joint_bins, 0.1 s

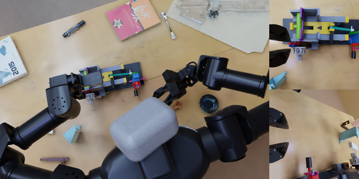R joints -13 -70 53 -120 -33 20 47, 202 -117 67, -21 74 -64, 94 -2 -33, 34. L joints -56 53 -74 -133 -20 68 -86, 355 165 158, -2 -11 -99, -99 15 1, 16. Camera 96 24 1403, 15 -6 -99, -35 -94 0

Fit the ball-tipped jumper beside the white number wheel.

135 111 130 110 144 137 109 93 128 128 128 128 128 128 128 49
